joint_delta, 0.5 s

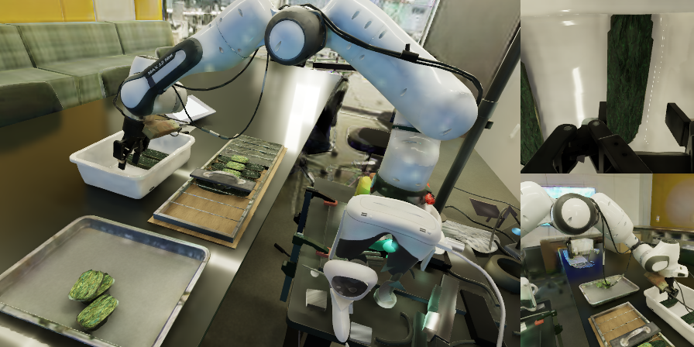R joints 8 60 -3 -74 18 145 -11, 785 90 89, 20 16 -97, -7 99 14, 59. Camera 123 716 586, 28 -82 -50, -92 -38 12

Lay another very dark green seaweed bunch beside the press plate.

R502535496543497483510499
